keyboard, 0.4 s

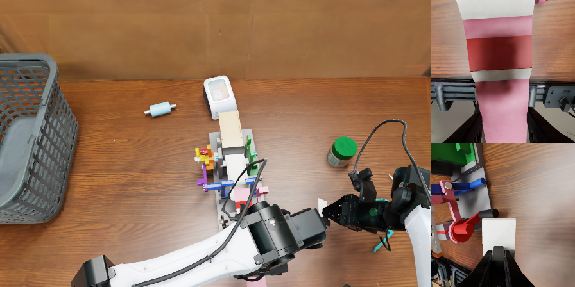R 267 721 201, -55 79 26, 80 59 -11, 10. L 73 678 80, 0 100 -5, 100 1 10, 39. Camera 866, -1 88 48, 100 1 0

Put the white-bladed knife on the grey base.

R> a30 r9 w11 i2 q3 j4 x10 L> x39
